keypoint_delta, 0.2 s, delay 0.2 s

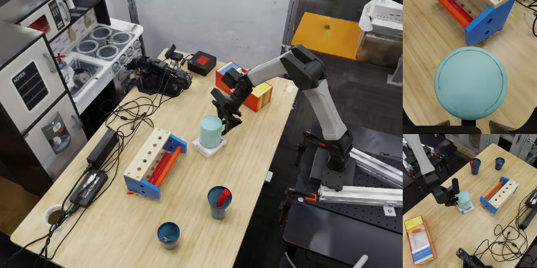R 89 1081 954, -57 76 -30, -48 -1 88, 60. Camera 1178, 0 77 64, 100 1 0

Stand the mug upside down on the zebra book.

R546435526483487501485480491
